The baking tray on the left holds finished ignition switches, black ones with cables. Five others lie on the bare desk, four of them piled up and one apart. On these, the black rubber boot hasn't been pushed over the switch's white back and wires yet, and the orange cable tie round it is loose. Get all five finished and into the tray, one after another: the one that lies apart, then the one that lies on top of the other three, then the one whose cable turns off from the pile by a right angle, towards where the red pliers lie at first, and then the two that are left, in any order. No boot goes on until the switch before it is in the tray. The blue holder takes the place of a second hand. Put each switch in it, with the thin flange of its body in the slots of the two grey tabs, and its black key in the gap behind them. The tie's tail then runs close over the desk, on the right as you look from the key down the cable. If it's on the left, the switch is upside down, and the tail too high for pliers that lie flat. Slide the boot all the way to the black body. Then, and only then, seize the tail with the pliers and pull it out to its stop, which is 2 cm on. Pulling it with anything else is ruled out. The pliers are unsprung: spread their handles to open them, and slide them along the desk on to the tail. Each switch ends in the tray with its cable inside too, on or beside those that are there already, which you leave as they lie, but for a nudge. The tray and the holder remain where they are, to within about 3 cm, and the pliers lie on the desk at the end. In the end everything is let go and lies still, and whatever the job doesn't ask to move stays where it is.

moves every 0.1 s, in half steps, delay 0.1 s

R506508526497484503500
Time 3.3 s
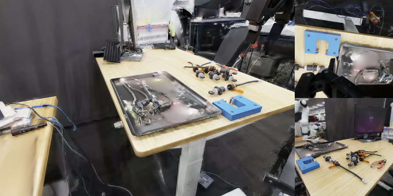C528 R569517355491599511413497450089e666430272

R512516553493468505500
R517524577490456508500
R519528589490450508500
R517530594490448508500
R512526594490446508500
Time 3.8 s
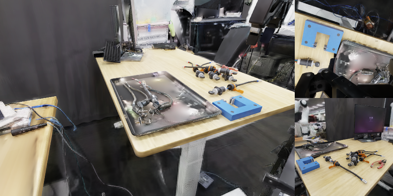C528 R573521364485599503426491434089e664426278

R509524595490444508500
R507524598490444508500
R506524600492444507500
R506526600490446508500
R506528599490446508500
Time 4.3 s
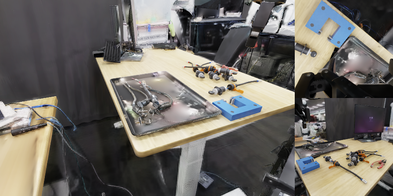C528 R577526380480598491453483413089e657420295

R507528596488446507500
R509528595486448503500
R509530597485450501500
R505524586487458501500
R506528588489460498500
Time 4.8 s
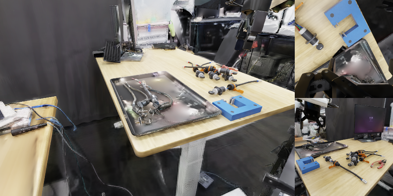C528 R581532395480596479483475405089e643418312

R506530590489458498500
R505526580489464498500
R507530585489462498500
R511532590487460499500
R512528581487464501500
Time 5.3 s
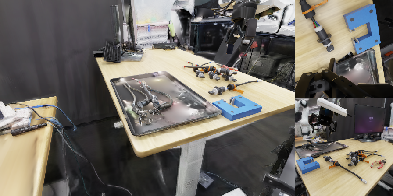C528 R584538408487594469506470405089e626421327

R515532589487464501500
R513532585487464501500
R512528581487466501500
R504520561490474502500
R499516554493478503500
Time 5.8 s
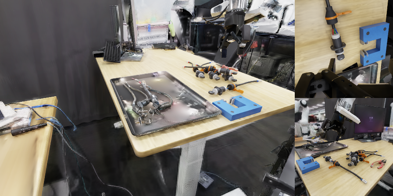C528 R588544421496592462525464410089e613430341

R498510546493480503500
R497506542493482503500
R500504539493484503500
R500502534493488503500
R501502530495488504500
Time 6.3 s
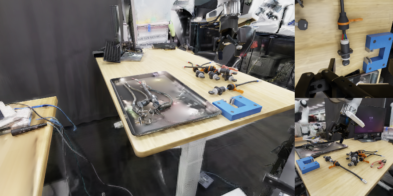C528 R589548428501591459535461415089e608437349

R500502528495490504500
R499500526495490504500
R499500524494490502500
R499498520494492502500
R497496514496494501500
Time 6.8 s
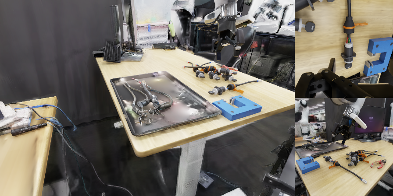C528 R589549432503590457539460417089e606440353

R497494510
R498492507
R500490504
R500490504
R500492506
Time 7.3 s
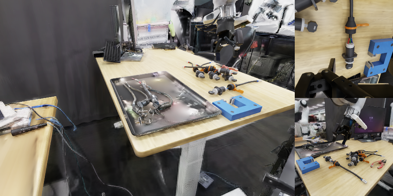C528 R589550433504590457541459418089e606442354

R501494504
hold
hold
hold
hold
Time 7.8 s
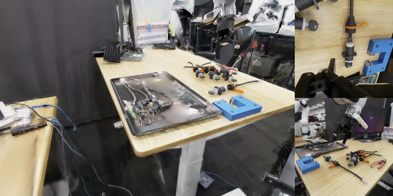C528 R589549433503590456542459419089e606442355

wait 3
R496524484514502508460
R492550469525502516460
R492550462525502516460
R488552440529504521468
R484546435530504523478
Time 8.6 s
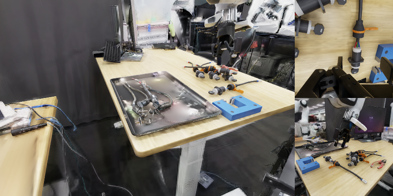C528 R589556433501593464543468416061e607439352

R485542433531504525488
R490524440522504519500
R492518445520506518500
R492514456519506516500
R493516460519506516500
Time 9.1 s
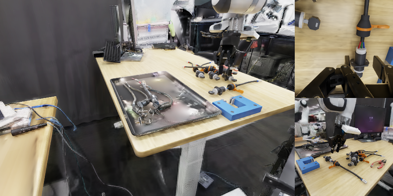C528 R587564427493597478545483412044e610433345

R494516462516504515500
R495512465516504513500
R496510467515504511500
R495508470512504510500
R495508470512504510500
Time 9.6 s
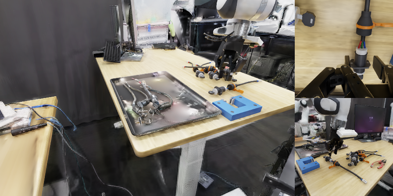C528 R587568424487598485546493411044e612430342

R496504474512504508500
R500500477509504507500
R501496480507504506500
R501494485507504506500
R499492485507504506500
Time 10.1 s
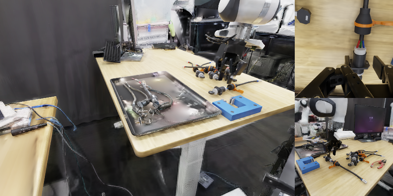C528 R586569422485598488546496411044e613429341

R501492485507504506500
R501494485504504505500
R501496487
R502496493
hold
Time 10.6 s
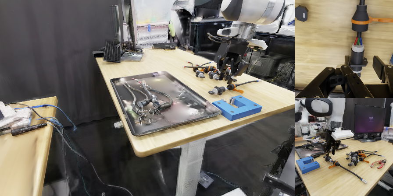C528 R586569420482598491544500410044e615428339

hold
R502502506
R502504506
R501504504
R501504504
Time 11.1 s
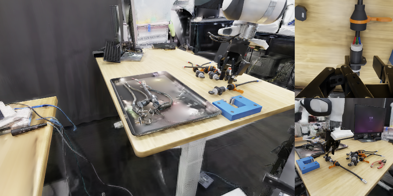C528 R586568420482598491544500410044e615427338

R500504504
R500504504
R500504504
R500504504
R500504504
R500504504
R500502504
R500500504
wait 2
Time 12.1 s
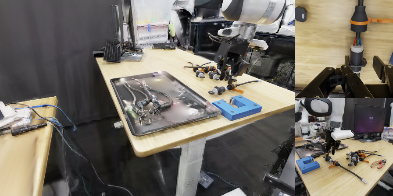C528 R586569420482598491544500410044e615428338

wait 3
R499506498
R497512499501500497500
R497512499
R496514500
R496516500503498497500
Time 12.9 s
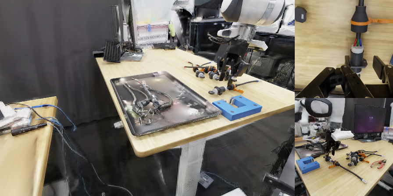C528 R586570420483598491544500410044e614428339

R496514501
R494516502
R494518502
R494520502
R494522500
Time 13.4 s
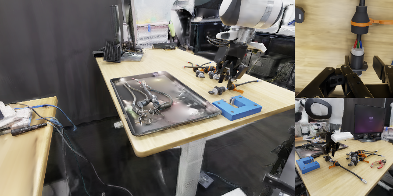C528 R586572420484598491545499411044e612429340

R492522501
R492522501
R493522503
R494522502
R495522504
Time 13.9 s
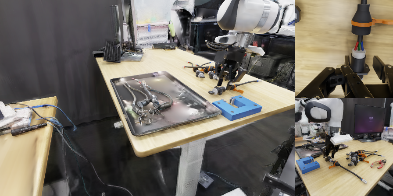C528 R585576419485598492545499411044e610431341

R495522504
R495520504
R497514503
R498508505
R500504504
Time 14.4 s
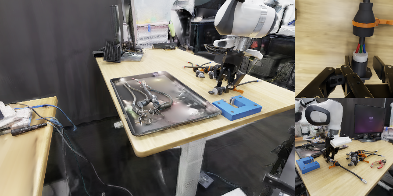C528 R585579419485599492545499411044e609432343

R500502504
R500500504
R499500503
R499500503
hold
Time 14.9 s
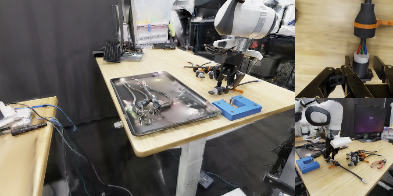C528 R585580419485599492545500411044e609432343

hold
hold
hold
hold
R499498498499500498460
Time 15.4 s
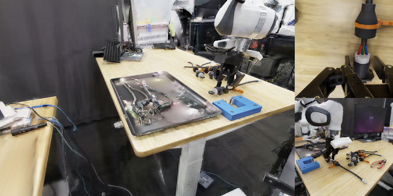C528 R584580420484598492545500411044e609433344

R499498498499500498460
R499498498499500498460
R501498497499500498469
R501498497499500498473
R501498497499500498473
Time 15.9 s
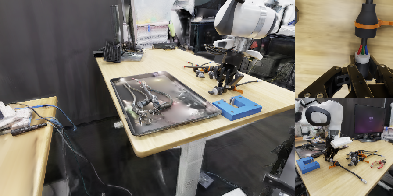C528 R584580420484598492545500411027e609433344

R501498497499500498473
hold
hold
hold
hold
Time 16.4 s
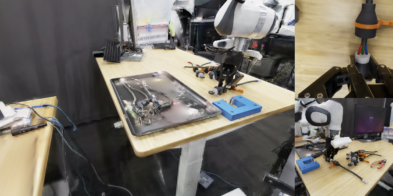C528 R584580420485599492545500411027e609432343

R499452498
R499406498
R497362497
R496336495498502507490
R496348484498494507490
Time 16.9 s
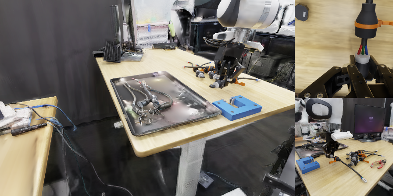C528 R585569421488599493545499411027e613429339

R497372475498486505490
R496420472497472503490
R493458471496460501490
R494486472498452501490
R493498475498446501490
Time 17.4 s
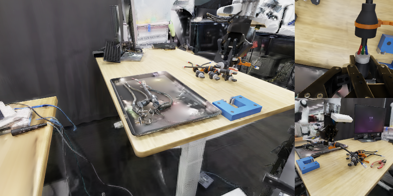C528 R584549418487599490556499417027e624422329

R491498476498442501490
R491498476497440503490
R490496478497440503490
R490494480497440503490
R488492481499440503490
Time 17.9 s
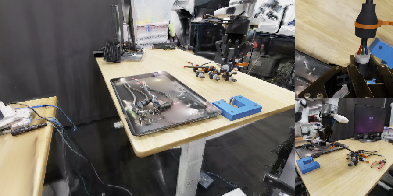C528 R583550413492599486580498441027e624422328

R488492481499440503490
R487492477498440501490
R486490473496440501490
R485490472497440503490
R485490472497442503490
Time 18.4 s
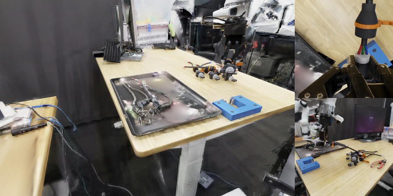C528 R582550409499599483596497472027e623422328

R487490471497442503490
R487492466497440503490
R489494466497440503490
R491496465497440503490
R493500464499444498490
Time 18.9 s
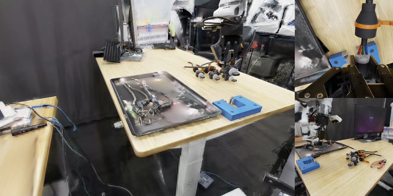C528 R579550405505599484600496506027e623421327

R496500472499460498490
R502498482496472506490
R503500486496470501490e532498511
R512498491495472508490e546498521
R510516486495470508490e564502533
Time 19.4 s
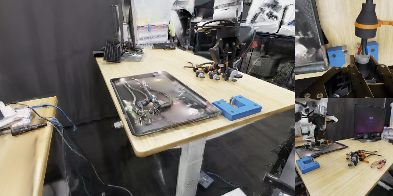C528 R577551402511598486597493525027e624421327

R504532477495468508490e567506545
R498552479495470508490e577514567
R492564484495474510490e582524584
R484568491497480514490e586530596
R473554497498488518490e582530586
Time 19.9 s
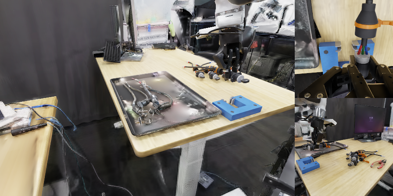C528 R581556399517598486593489536027e628422331

R467544502496496519490
R467534504496500517490
R469528503497500514490
R471522503498500511490e542526548
R474518506500500511490e541526544
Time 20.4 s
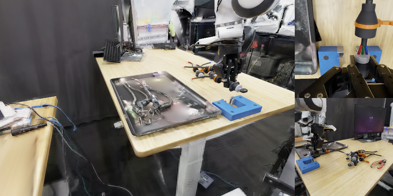C528 R581564398514598485592493539027e638426342

R476518505500502511490
R476518505498502511490
R476516505498502511490
R477510507497500510490e529522532
R479504508497500510490e527518526
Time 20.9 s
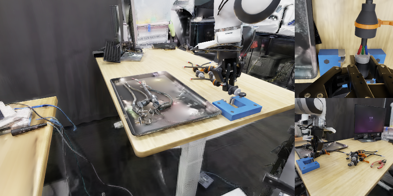C528 R580567398514598486592493539027e641428346

R479500508497502510490
R479498508497502510490
R479496506499500509490
R482496505498500507490
R488498502
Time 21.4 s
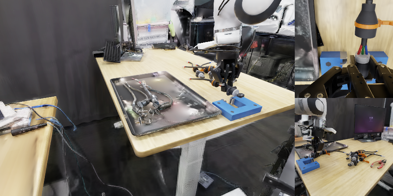C528 R579568399512598485592495539027e643430349

R494500502
hold
hold
hold
hold
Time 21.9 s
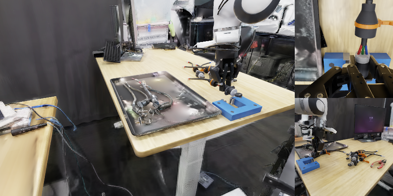C528 R578568399510598484592497539027e644431350

hold
R502506499
R502512499
R501516497
R503520497500502500490
R502526495e512516521
R502528495e512516521
R500524494
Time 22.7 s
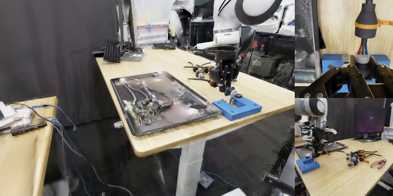C528 R578570400510598485592497540027e645432351

R500518494
R500512496
R501508497
R502506499
R501504497
